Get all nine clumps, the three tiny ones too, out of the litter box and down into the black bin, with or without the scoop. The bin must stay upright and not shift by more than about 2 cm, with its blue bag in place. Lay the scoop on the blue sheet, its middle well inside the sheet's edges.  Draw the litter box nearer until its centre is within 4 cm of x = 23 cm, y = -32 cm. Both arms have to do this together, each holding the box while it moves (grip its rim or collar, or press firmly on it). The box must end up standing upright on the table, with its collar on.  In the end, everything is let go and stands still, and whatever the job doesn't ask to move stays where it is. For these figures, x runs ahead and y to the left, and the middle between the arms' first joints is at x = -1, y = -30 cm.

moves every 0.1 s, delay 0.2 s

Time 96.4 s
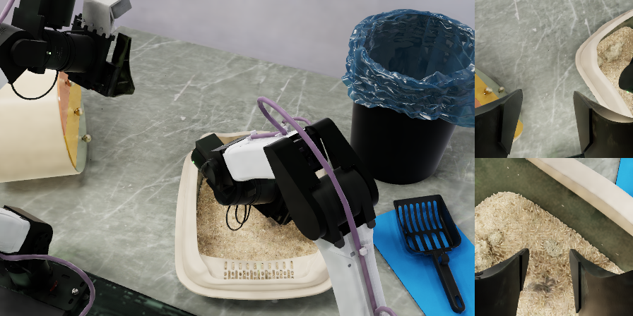C546 R528717429570554547561489422051 L452659451549560563580498440060

R509513495496500498500
R509512494496500498500
R509511494496501498500
R509511494496501498500
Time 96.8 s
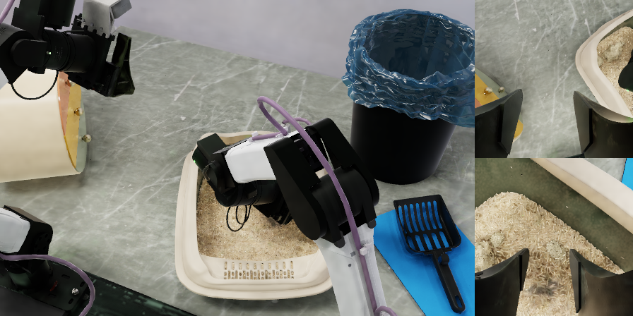C546 R528717430569553548562489422051 L452659451549560563580498440060

R508510494496501498500
R505509495497500498500
R502507497
R500504498
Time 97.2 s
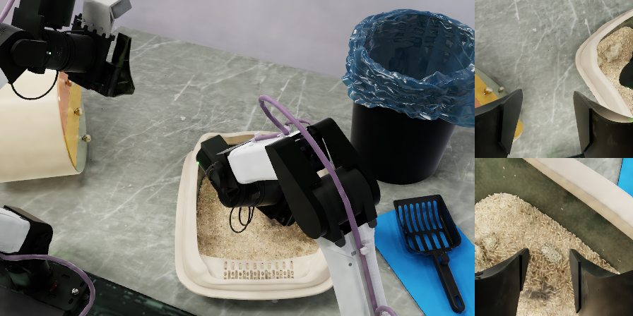C546 R530719429571554546561487422051 L452659451549560563580498440060

R499502499
R499502499
R499502499
R500502499
R499502499
R499502498
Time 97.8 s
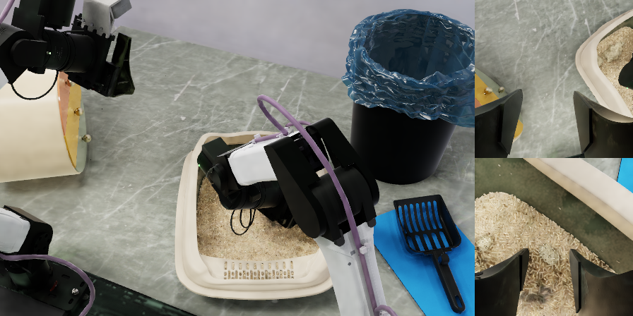C546 R531719429571553546561486422051 L452659451549560563580498440060

R499502498
R499502499
R499502499
R499502499
R499502499499500501460
R499502499499500501460
R499501499499500501460
R499500498499500501481
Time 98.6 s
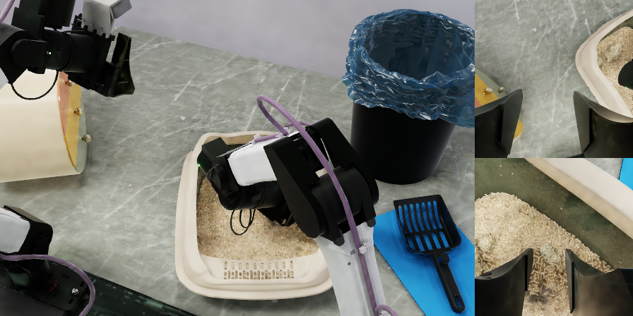C546 R531720429571553547561487422020 L452659451549560563580498440060

R499500498499500501481
R499500498499500501481
R497489497
R495478496
R490453493502499498490
R485429492506498496490
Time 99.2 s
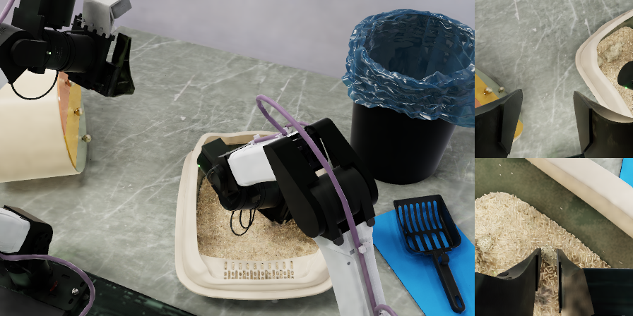C546 R531720428572553546561485422020 L452659451549560563580498440060

R484401500513495495490
R488381508519494495490
R503372514522494493490
R514372517521495492490
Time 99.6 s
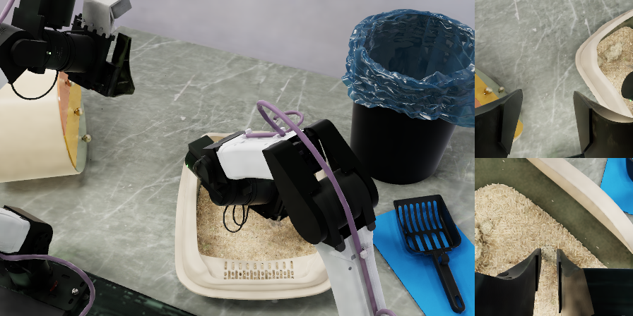C546 R526705425570552549565482426020 L452659451549560563580498440060

R523377520518494491490
R529380523516494491490
R540383528515494492490
R545383533516494494490
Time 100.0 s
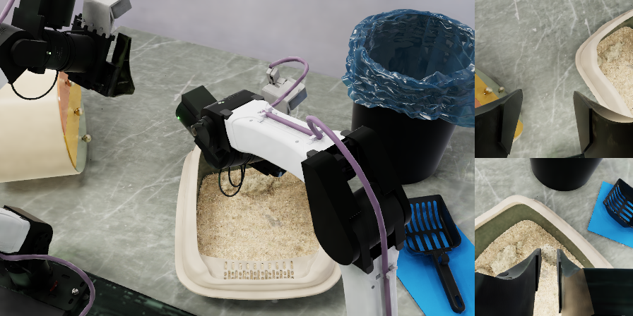C546 R528677429568543560570487430020 L452659451549560563580498440060

R550387538515494497490
R552391541514493499490
R556402545512492502490
R561413548510491503490
